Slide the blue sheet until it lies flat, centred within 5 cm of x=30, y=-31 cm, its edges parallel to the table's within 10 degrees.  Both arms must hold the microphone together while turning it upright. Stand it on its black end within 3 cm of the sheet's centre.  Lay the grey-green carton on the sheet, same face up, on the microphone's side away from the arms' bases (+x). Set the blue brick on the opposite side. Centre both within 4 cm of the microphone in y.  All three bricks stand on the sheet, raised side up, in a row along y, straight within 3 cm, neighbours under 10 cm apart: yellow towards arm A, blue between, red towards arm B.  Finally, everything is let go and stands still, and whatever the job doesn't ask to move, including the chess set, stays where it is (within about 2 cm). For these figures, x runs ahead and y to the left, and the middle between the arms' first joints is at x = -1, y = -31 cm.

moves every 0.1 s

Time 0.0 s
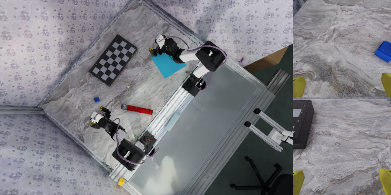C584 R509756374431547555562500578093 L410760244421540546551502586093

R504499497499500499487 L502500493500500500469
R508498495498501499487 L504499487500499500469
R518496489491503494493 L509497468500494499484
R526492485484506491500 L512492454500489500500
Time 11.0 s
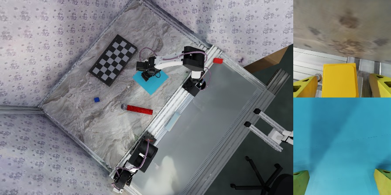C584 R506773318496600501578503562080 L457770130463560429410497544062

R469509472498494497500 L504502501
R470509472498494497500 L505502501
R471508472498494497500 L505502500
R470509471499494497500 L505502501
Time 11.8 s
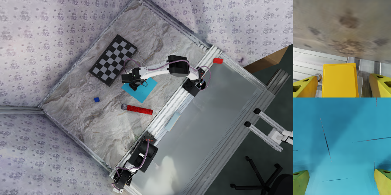C584 R485773302496600500570503572080 L457770130463560429410497544062

R484511482499496497500 L505502501
R486512483499496496500 L505502501
R483512482499495496500 L505502501
R489513485499496497500 L504502501
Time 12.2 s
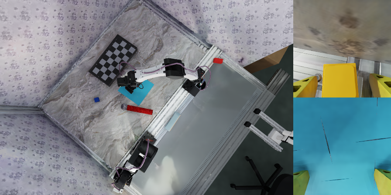C584 R478773297496600499567504575080 L457770130463560429410497544062

R493514488499496497500 L505502501
R495514489499497496500 L505502501
R493515488499496496500 L505502501
R493516488499496497500 L504502501
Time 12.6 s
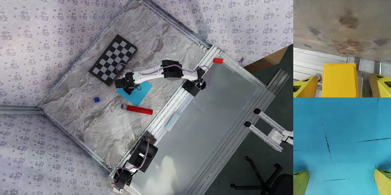C584 R475773295496600499565503576080 L457770130463560429410497544062

R495516489499496497500 L504502501
R497517490500496496500 L504502500
R496517490499496497500 L504501500
R496517489499496497500 L504501500
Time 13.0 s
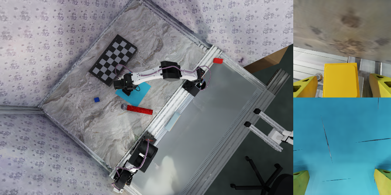C584 R473773293496600499565503576080 L458770130464560429410497544062

R497517490500496497500 L504502501
R498517491500497497500 L504502501
R500518493500497496500 L504502501
R501518495500497496500 L504501500
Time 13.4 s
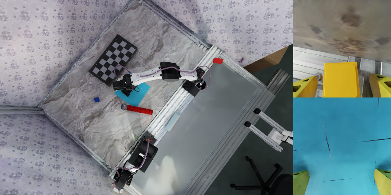C584 R472773292496600499564503577080 L458771130464560429410497544062

R502518495500497496500 L504501500
R500500500500500500500 L503501500
L503501500
L502501500
L502501500
L502500500
L502501500
L502501500
L502501500
L502501500
L502501500
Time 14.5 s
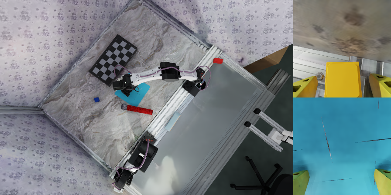C584 R472773292496600499564503577080 L458771130464560428410498543062

L502501500
L502501501
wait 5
R500501500
hold
hold
hold
R500504500
R500504500
R502505503500500499500
R504505506500501498500
R508506513500503497500
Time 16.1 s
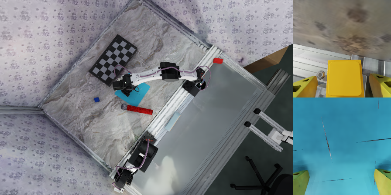C584 R472773292496600499564503577080 L459771130465560428409498542062

R511506518499505497500
R512506518499505497500
R515506522500506496500
R516507524501506495500
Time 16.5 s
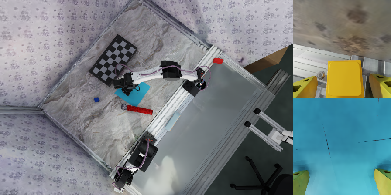C584 R472773293494600496565507575080 L459771130465560428409498542062

R517508525502506494500
R517507525502506494500
R516507524503506494500
R515507522503505494500
